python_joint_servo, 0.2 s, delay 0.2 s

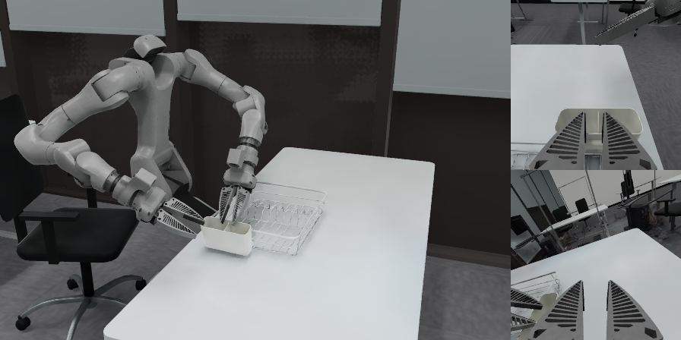R joints -139 -30 62 -125 71 -42 18, 405 -511 176, 89 12 -43, -4 -94 -33, 42. L joints 22 3 72 -86 -40 57 -28, 426 -332 122, 0 -68 -73, -100 1 0, 30. Camera 995 -1671 813, -32 88 -34, 94 34 0
right.servo_j([-2.422, -0.523, 1.083, -2.188, 1.240, -0.737, 0.308])
right.gripper.move(0.042)
left.servo_j([0.377, 0.056, 1.250, -1.499, -0.693, 0.991, -0.496])
left.gripper.move(0.030)

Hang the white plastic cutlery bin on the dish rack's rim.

right.gripper.move(0.044)
left.servo_j([0.631, 0.273, 1.014, -2.039, -0.815, 1.219, -0.157])
left.gripper.move(0.037)
